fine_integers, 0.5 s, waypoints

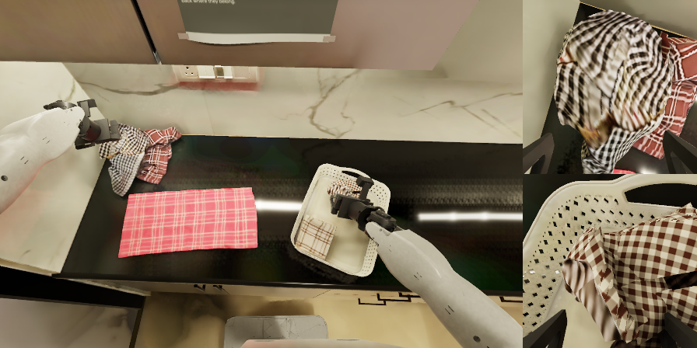R 514 -209 67, 68 17 -71, -8 -95 -30, 71. L 695 579 179, 37 9 -93, 25 -97 0, 85. Base. Head 0 60. Camera 163 61 869, 50 0 -87, -1 -100 -1
51441,-20949,6725,-26812,2617,-10446,7122,69546,57914,17895,-30175,-3789,-5912,8506,0,0,0,0,10535

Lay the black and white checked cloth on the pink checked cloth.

48599,-22692,12972,-26798,2756,-10646,7246,69541,57927,17898,-30164,-3768,-5933,8649,-3,0,4,0,10540
